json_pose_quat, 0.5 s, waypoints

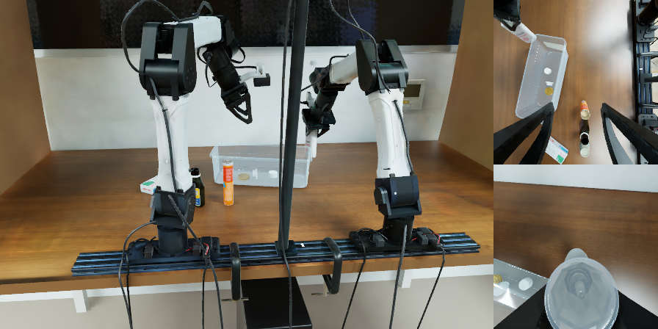R 512 -176 123, 51 8 -86, 11 -99 -3, 34. L 276 65 259, 4 -47 -88, -100 1 -5, 62. Camera -704 150 511, 92 -8 -37, -8 -100 0
{"right": {"position": [0.512, -0.176, 0.123], "rotation": [0.029, -0.963, -0.048, -0.265], "gripper": 0.034}, "left": {"position": [0.276, 0.065, 0.259], "rotation": [0.154, 0.678, -0.694, 0.185], "gripper": 0.062}}

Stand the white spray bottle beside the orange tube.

{"right": {"position": [0.401, -0.099, 0.232], "rotation": [0.138, -0.921, -0.247, -0.268], "gripper": 0.000}, "left": {"position": [0.259, 0.066, 0.265], "rotation": [0.178, 0.691, -0.676, 0.184]}}
